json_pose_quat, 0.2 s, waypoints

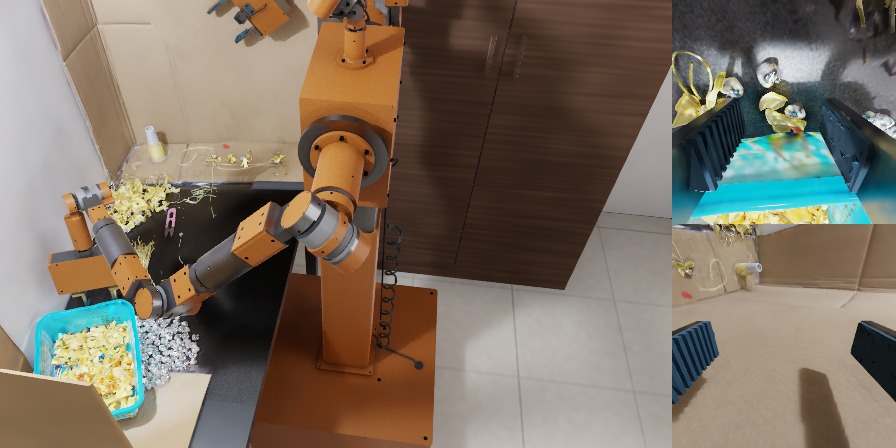R 376 -366 426, 78 -1 -63, 63 2 78, 88. L 556 270 30, -6 23 -97, -92 -40 -4, 49. Camera -106 989 1196, 10 -67 -74, -99 -14 0
{"right": {"position": [0.376, -0.366, 0.426], "rotation": [0.312, 0.634, 0.641, 0.298], "gripper": 0.088}, "left": {"position": [0.556, 0.270, 0.030], "rotation": [0.079, -0.832, 0.543, 0.087], "gripper": 0.049}}

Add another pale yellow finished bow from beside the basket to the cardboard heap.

{"left": {"position": [0.556, 0.277, 0.023], "rotation": [0.071, -0.831, 0.544, 0.091]}}
